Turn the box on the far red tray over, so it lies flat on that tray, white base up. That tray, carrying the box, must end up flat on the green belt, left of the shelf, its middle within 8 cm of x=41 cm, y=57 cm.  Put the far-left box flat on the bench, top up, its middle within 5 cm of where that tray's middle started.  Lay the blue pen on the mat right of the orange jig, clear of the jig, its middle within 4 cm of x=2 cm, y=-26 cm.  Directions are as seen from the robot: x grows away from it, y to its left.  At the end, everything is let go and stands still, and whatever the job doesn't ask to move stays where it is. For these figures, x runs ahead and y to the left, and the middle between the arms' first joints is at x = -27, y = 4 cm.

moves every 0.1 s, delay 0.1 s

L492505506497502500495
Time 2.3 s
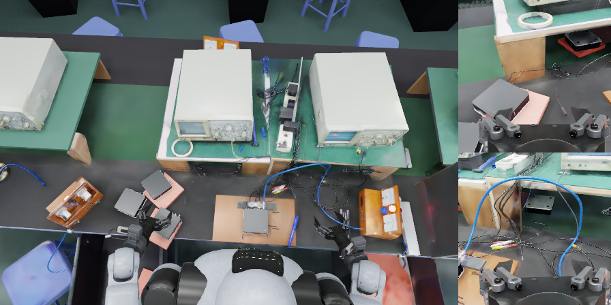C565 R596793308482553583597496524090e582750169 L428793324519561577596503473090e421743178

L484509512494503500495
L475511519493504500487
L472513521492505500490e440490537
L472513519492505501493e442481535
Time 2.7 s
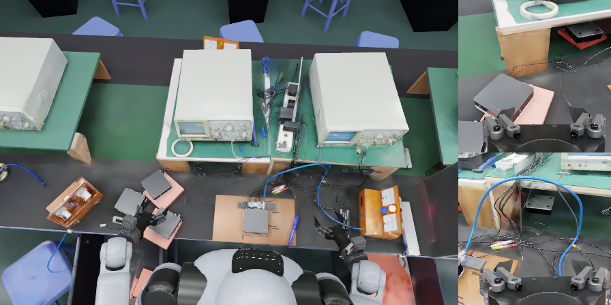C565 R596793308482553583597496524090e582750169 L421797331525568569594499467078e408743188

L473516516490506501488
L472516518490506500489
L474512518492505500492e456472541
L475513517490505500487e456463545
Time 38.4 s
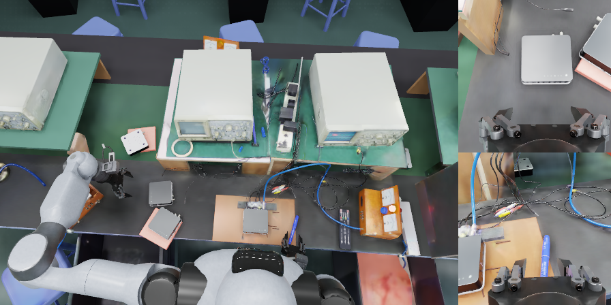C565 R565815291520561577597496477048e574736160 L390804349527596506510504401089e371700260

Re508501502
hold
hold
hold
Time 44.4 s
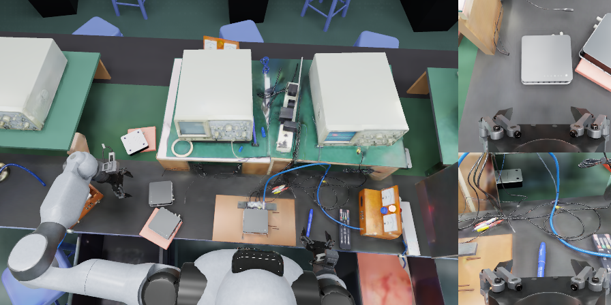C565 R586806294513561578599496486089e595724162 L390804349527596506510504401089e371700260

done
